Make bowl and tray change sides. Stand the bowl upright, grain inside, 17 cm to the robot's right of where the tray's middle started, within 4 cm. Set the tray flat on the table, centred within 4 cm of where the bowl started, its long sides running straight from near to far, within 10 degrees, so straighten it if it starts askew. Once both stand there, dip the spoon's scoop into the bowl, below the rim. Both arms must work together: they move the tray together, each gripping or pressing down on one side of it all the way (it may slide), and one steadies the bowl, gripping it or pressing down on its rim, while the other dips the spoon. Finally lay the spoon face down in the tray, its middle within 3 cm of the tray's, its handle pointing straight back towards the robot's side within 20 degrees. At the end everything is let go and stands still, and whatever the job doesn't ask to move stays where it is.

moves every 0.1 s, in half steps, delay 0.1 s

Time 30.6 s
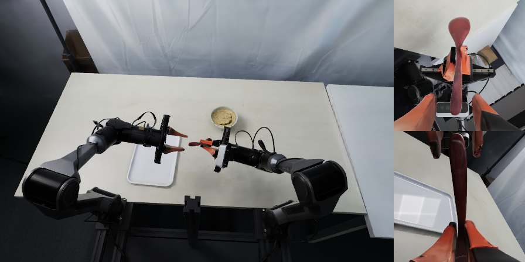C557 R512689355412523541521441578010 L497677348593536504520440577035

L554514504504496500500
L544512505
L532508506
L516504507
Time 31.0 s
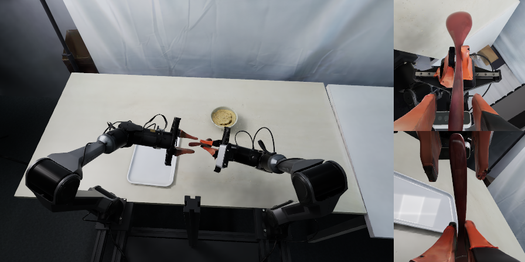C557 R512689355412523541521442578010 L505679347593536505519439577035

L506500506
L502498506502498500494
L500498504502498500494
L500500504502498500488
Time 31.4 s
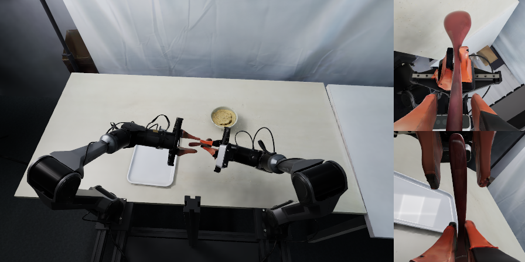C557 R512689355412523541521442578010 L506679347593536506519439577030

L500500504502498500488
L500500504502498500488
L500500502500500500489
L500500500500500500491
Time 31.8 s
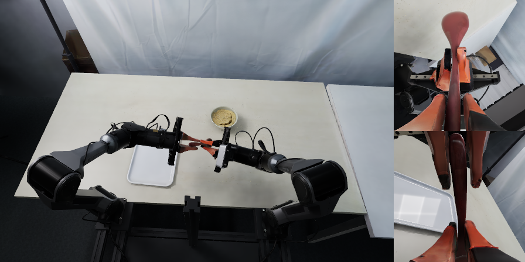C557 R512689355412523542522442578010 L506679348593536507518438576014

L500500500500500500493
L498500500500500500495
L500500500500500500495
L500500500500500500504
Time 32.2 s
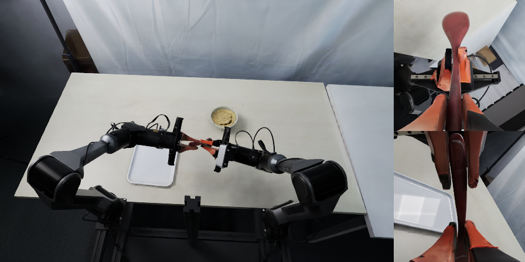C557 R512689355412523542522442578010 L506679348593536507518438576013

hold
hold
hold
R500500500500500500519 L500500500500500500490
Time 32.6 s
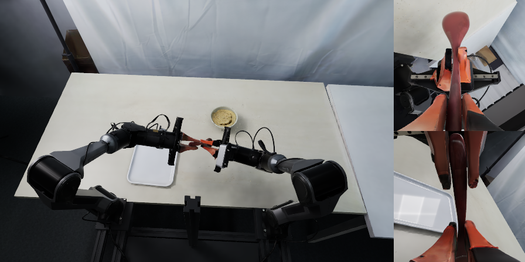C557 R512689355412523542522442578010 L506679348593536507518438576013

R500500500500500500519
R498500500500500500513
hold
hold
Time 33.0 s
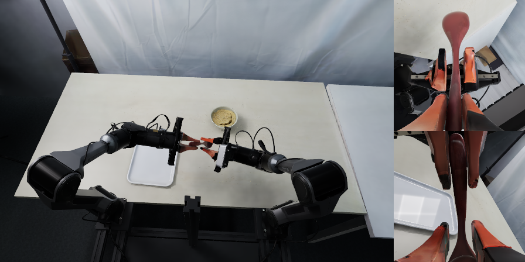C557 R512689355412523542522442578027 L506679348593536507518438576013

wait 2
R520496493500506500500
R539492485502512500500
R568494502500532498500
R590500524496548496500
R588516560483562491500 L500504506506506506490
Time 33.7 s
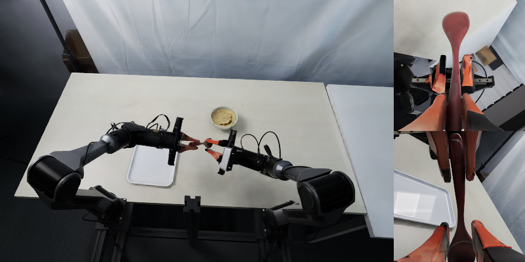C557 R520688354418524552531441575027 L506679348593536507518438576013

R578526585471568490500 L503508514515512511490
R568532596459570493500 L506518524527522520490
R562528596456568499500 L508524530538532528490
R556526591452566505500 L508530538546538533490
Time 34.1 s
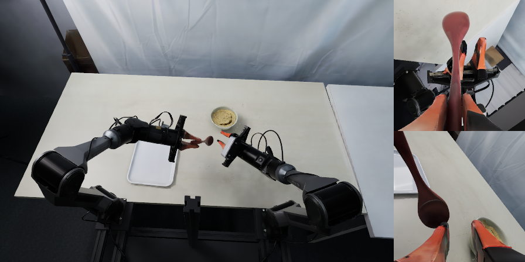C557 R532693368445540573555451568027 L507681352590543502531432566013

R554530585450564507500 L509534540553542537490
R549530577449562513500 L507536540553544539490
R547528571447560518500 L507538542555544540490
R543526567447558522500 L507538544555544540490
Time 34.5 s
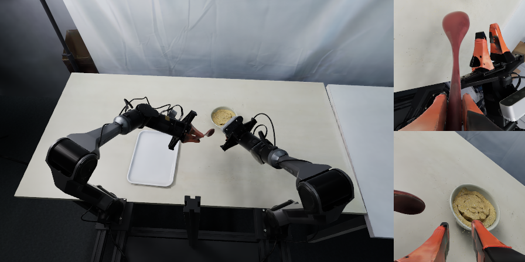C557 R540699381469559574579473555027 L509685360580560497557426535013

R543526567448558525500 L507538546555544540490
R544524565450556529500 L507536550557544540490
R544522563450554535500 L507534552557542540490
R540522560452550539500 L508534554557542540490
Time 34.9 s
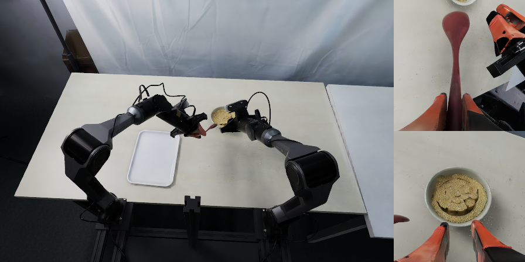C557 R547704392481576563596499529027 L511691367564577499577436497013

R538520560453546541500 L508532554557542540490
R534518556457540543500 L508532556559542540490
R531516552461536545500 L510530555559542540490
R525510538470528538500 L510526555557540536490
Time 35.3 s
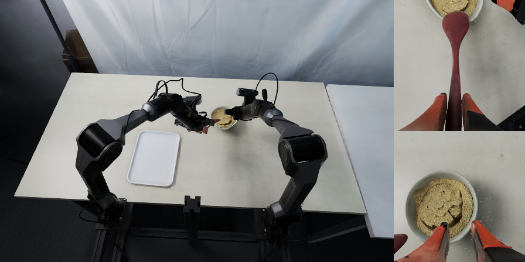C557 R552708402477585548597526501027 L513696375546588510583461461013

R518504529478520530500 L510522553552538533490
R509498515487510517500 L507514546542530525490
R505494508495504508500 L506508536533524520490
R502492502 L506500524523514511490
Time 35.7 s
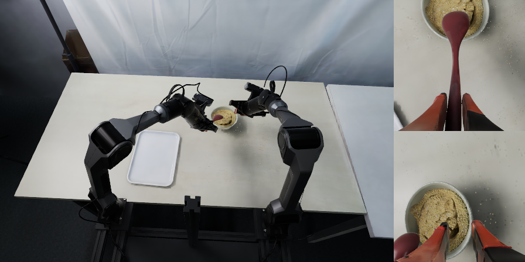C557 R554710406470586542592537489027 L514700381534591522578485439013

R502490502 L505496516514508505490
R504490502 L505494512508504501490
R504492502 L505494510506502500490
R504492502 L503494508506502500490
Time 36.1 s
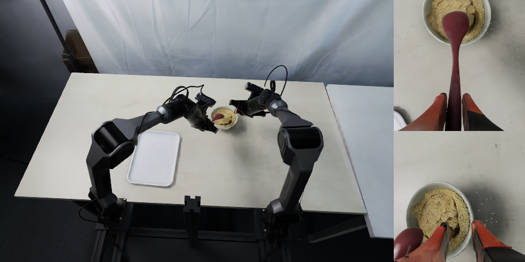C557 R554709406470586541592538489027 L514701382533591524577489437013

R502494502 L502494506
R500496500 L502494506
L502494504
L500496502
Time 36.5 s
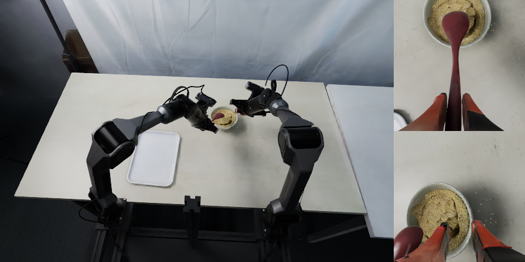C557 R554709406470586541592538489027 L514700383533591526576490436013

hold
hold
hold
hold
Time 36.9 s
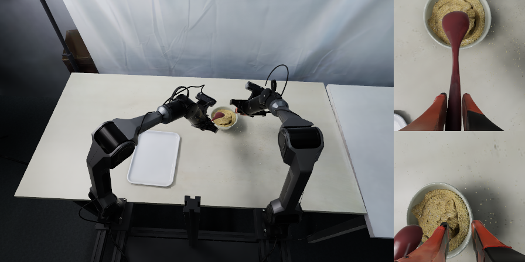C557 R554709406470586541592538489027 L515700383533591526576490436013

R502516502
R502536504
R500558504
R498576504
R496568504
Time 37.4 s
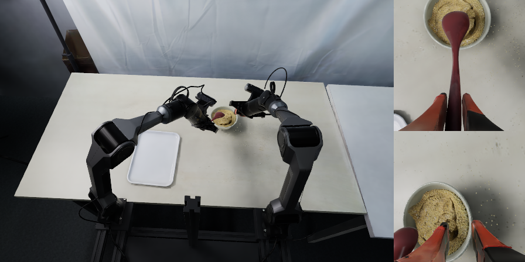C557 R554715406469585542592539489027 L515700383533591526576490436013

R492554505
R488540503
R488536501
R490528499
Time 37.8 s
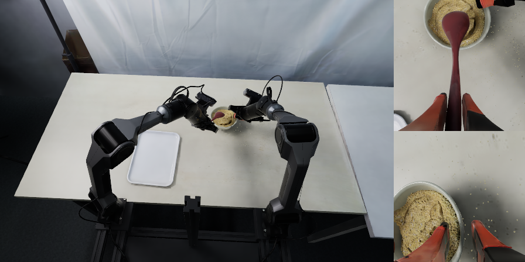C557 R554721407469585542591539488027 L515700383533591526576490436013

R494520498
R496514498
R496514498
R496514498
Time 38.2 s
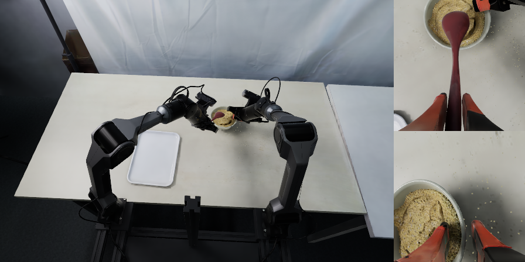C557 R553722407469585542591539489027 L515700383533591526576490436013

R496514498
R498510496498500498473 L503518508
R498506498498500500473 L507536516
R500504498500500500487 L510556523498500502490
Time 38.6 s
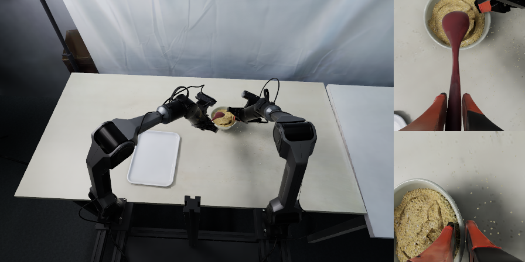C557 R553723407470586542592538488005 L515701384534590527576491436013

R500504498500500500495 L510572527494500504490
R500502500500500500495 L510564523494500504490
R500502498498500500495 L512548523
L514532523
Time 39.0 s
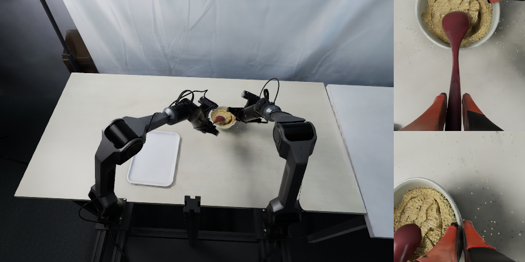C557 R553723407469585542592538489005 L517711387531592525575492434013

L513528521
L507522516
L505514510
L500510506
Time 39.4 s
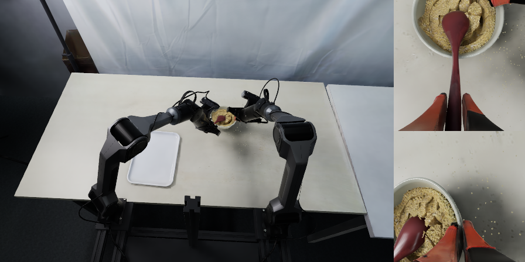C557 R553723407469585542591539488005 L519713389532591525575492434013

L500510506
L500510504
L500510504
L498508504
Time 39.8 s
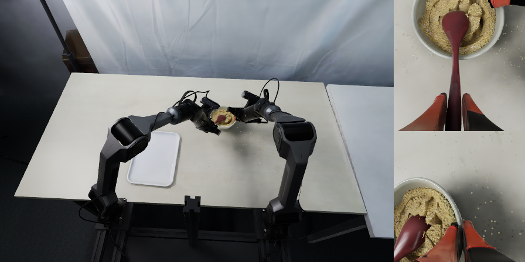C557 R553723407469585542591539488005 L519714389532591525575491435013

L498508502
L498506500
L498506498
L498504498
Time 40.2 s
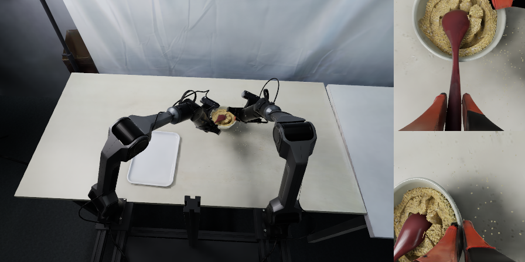C557 R553723407470585542591539488005 L519714390533591525576491435013

L498504498
L498504498
L498504498
L498504498
L498504498
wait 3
L496480496502500498490
L493458492504500496490
L475426480507498489490
L462394468511496483490
L433414452506482468490
L412450442501468454490
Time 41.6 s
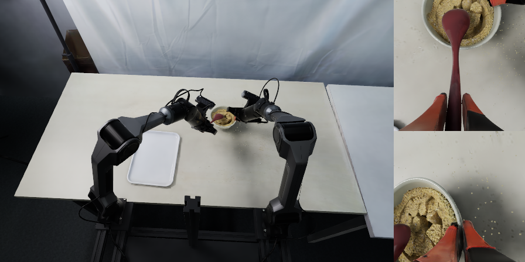C557 R553723407470585542591539488005 L511704384537589527577487438013

L395490435501452448490
L394506437507442449490
L390510441517438459490
L384510445526436470490
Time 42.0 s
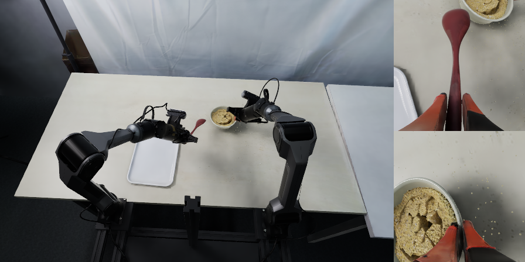C557 R553723407470585542591539488005 L492708369548579537586465464013

L395506453529448482490
L422498469526464494490
L416502465526468504490
R500500500500500500519 L399516453525474518490
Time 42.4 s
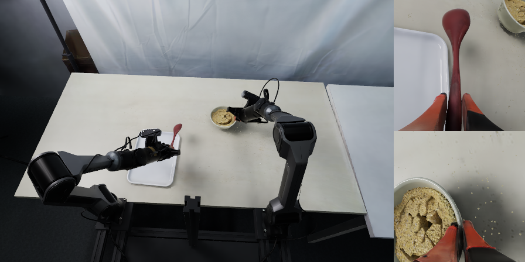C557 R553723407470585542591539488005 L476712360540572557591463481013

R500500500500500500519 L380536442522476533490
R508480499502500500513 L403550458511486543490
R514456501 L432560476501494548490
R517420491504500500540 L470548494497500540490
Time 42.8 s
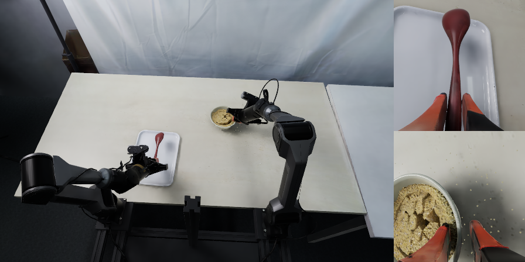C557 R553724406469586540592538489023 L460721351519575564598484490013

R525388482504504500540 L488536499496504530490
R530376466504506502540 L500520504499502518490
R533380454504506502540 L507512508501502514490
R529406456504504502529 L507504508503502508490
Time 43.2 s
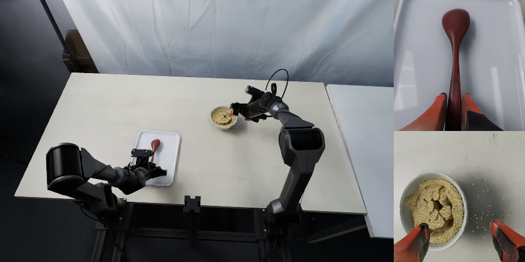C557 R556707401469586540592538490087 L458728350507580560599500489013

R525430460502504502512 L507496508
R516462475 L506494506
R511478487 L506494506
R508488495 L506494506
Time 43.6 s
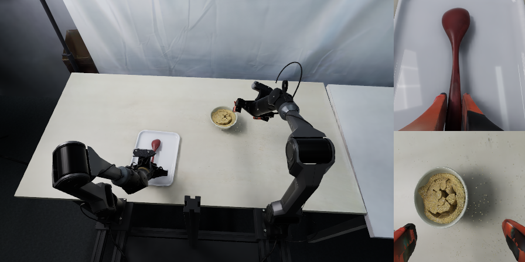C557 R558699397469586540592538491098 L458728350505580560599502489013

R508488497 L506494504
R508488497 L506494504
R508488499 L504494504
R506490500 L502496504
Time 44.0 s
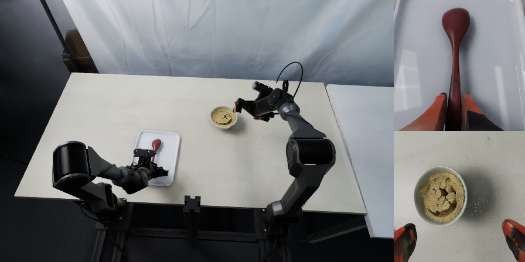C557 R558698396469586541592538490098 L458728351506580560599502488013

R504494500 L500496504
hold
hold
hold
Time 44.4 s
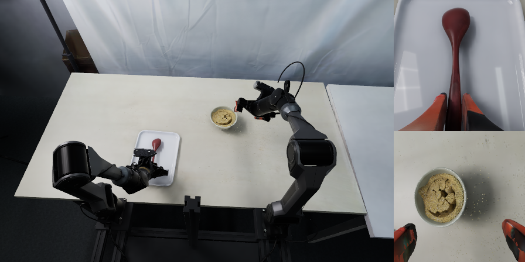C557 R559698396469586541592538489098 L458727351506579561599502488013

hold
L500498500500500498518
L500498500500500498518
L500500500500500500512
hold
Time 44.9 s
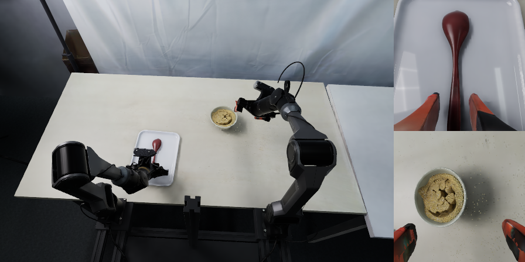C557 R559698396469586541592538489098 L459727351506579561599501488029

hold
hold
L500484500504506494500
L502466500507510488500
L497434510517514479540
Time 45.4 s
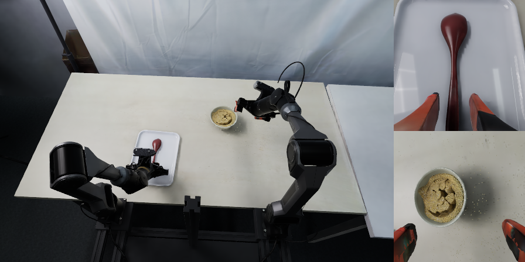C557 R559698396469586541592538489098 L460724351511577563599497486029

L491414521524516474540
L484408535527512482540
L485412543527508490536
L490432537522506499522
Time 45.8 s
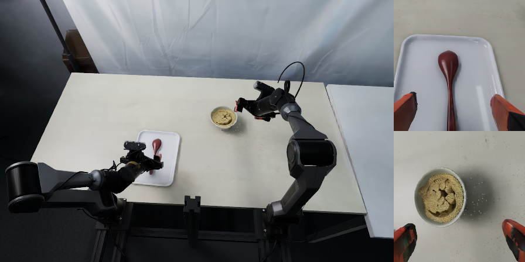C557 R559698396469586541592538489098 L457709357523564573597489479092

L498446530516504501508
L503470518508504499500
L506486506
L508496499
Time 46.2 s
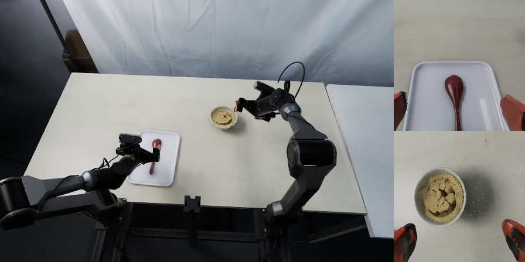C557 R559698396469586541592538489098 L456703361523559578597492478099

L510498499
L510498497
L508498497
L508498499
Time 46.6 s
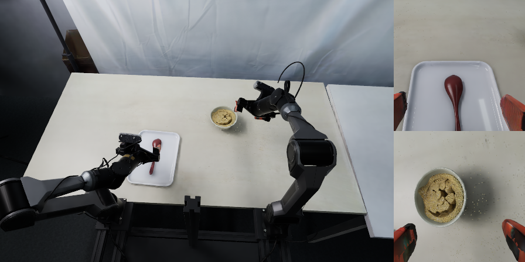C557 R559698396469586541592538489098 L456702361524559577597491477099

L506498500
hold
hold
hold
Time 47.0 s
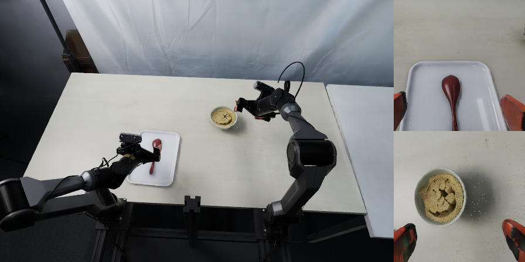C557 R559698396469586541592538489098 L457702361525559577597490476099

hold
hold
hold
hold
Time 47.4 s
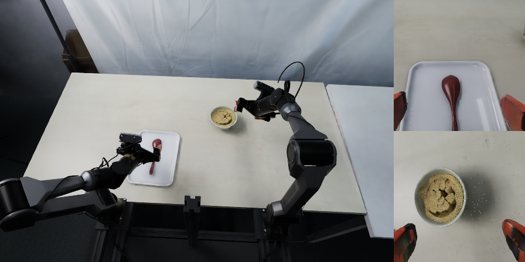C557 R559698396469586541592538489098 L457702361525559577597490476099

hold
hold
hold
hold
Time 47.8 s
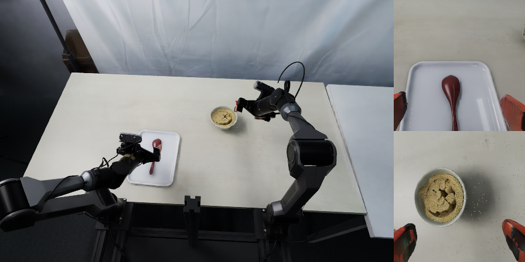C557 R559698396469586541592538489098 L457702361525559577597490476099

hold
hold
hold
hold
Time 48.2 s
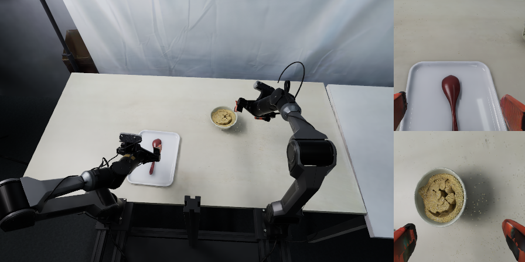C557 R559698396469586541592538489098 L457702361525559577597490476099

done
